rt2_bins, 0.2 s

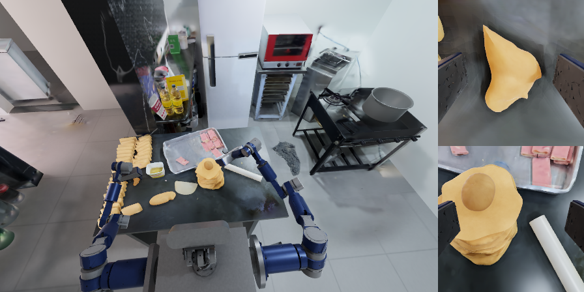R 585 -113 224, 48 32 -82, 55 -83 0, 86. L 595 514 26, 25 4 -97, 22 -97 1, 70. Camera -65 -45 1167, 62 -4 -78, -8 -100 -1

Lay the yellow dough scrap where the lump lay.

0 128 128 128 128 128 128 0 129 128 125 128 128 128 47
